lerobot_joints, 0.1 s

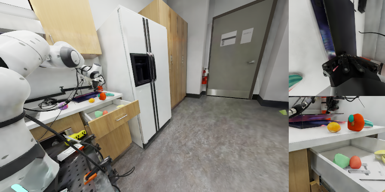R joints 49 54 9 -62 30 135 32, 753 -434 277, 57 16 -81, 82 0 57, 0. Camera -439 -182 449, 71 -63 -30, -69 -71 -13
{"j1.pos": 49.1, "j2.pos": 54.4, "j3.pos": 8.9, "j4.pos": -61.8, "j5.pos": 30.0, "j6.pos": 135.1, "j7.pos": 31.9, "grip.pos": 0}

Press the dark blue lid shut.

{"j1.pos": 49.8, "j2.pos": 56.4, "j3.pos": 7.4, "j4.pos": -61.8, "j5.pos": 28.8, "j6.pos": 137.4, "j7.pos": 32.2, "grip.pos": 1}
